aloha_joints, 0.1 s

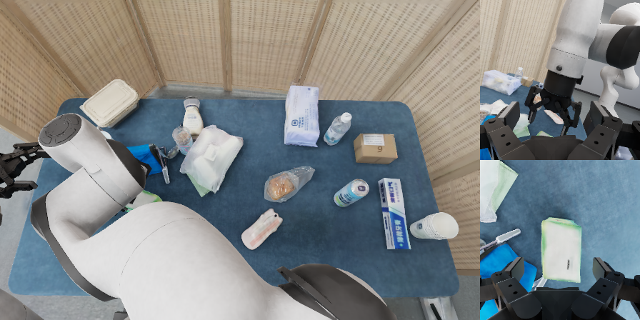R joints 57 28 -3 -97 5 124 111, 373 305 179, -5 1 -100, -97 24 5, 85. L joints 24 34 39 -104 -58 43 92, 377 462 313, 9 -100 0, -94 -9 33, 85. Camera 215 -4 869, 38 3 -92, 10 -99 1
[0.412, 0.587, 0.675, -1.820, -1.009, 0.751, 1.601, 1.00, 1.002, 0.492, -0.045, -1.686, 0.080, 2.165, 1.943, 1.00]

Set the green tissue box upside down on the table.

done
